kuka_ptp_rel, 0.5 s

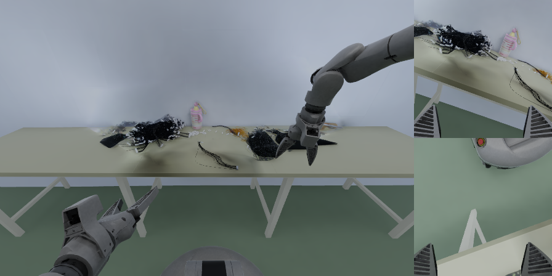R joints 66 -40 -160 -83 0 43 42, 406 -348 177, 14 -5 -99, 37 93 0, 119. L joints 141 -18 -9 -168 -18 32 -12, 214 250 176, 93 -2 -36, 11 -94 33, 119. Base. Camera -118 25 589, 86 0 -50, 0 -100 0

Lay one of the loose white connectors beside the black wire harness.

R: PTP_REL {A1 0.00, A2 0.00, A3 0.00, A4 0.05, A5 -0.19, A6 0.13, A7 0.00}
SET_base({forward 13.9, left 0.0, turn_left 0.80})
